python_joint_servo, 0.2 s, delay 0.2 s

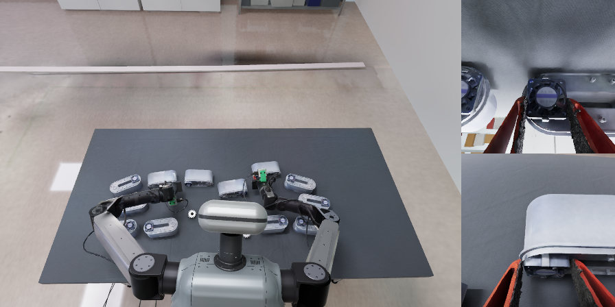R joints 8 149 -83 -96 -57 87, 584 -138 47, 85 18 -50, 21 -98 1, 39. L joints -13 131 -69 66 71 91, 510 322 49, 60 13 -79, -20 98 0, 39. Camera -129 7 1303, 57 1 -82, 5 -100 2
right.servo_j([0.132, 2.606, -1.447, -1.670, -1.000, 1.520])
right.gripper.move(0.039)
left.servo_j([-0.231, 2.279, -1.199, 1.159, 1.243, 1.593])
left.gripper.move(0.039)

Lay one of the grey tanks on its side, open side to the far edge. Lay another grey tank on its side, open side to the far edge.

right.servo_j([0.135, 2.604, -1.449, -1.659, -0.992, 1.520])
right.gripper.move(0.058)
left.servo_j([-0.231, 2.279, -1.199, 1.159, 1.243, 1.596])
left.gripper.move(0.058)
